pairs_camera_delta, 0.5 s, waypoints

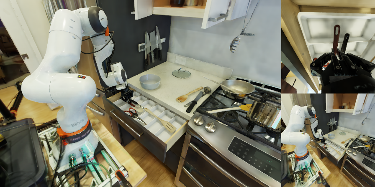R -94 73 1147, 25 84 49, 72 -50 49, 18. Camera 627, -3 -82 -58

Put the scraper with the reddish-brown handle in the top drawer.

position x=-1 y=-2 z=-2 rotation rx=+0.0 ry=-0.2 rz=+0.1 grip=-18
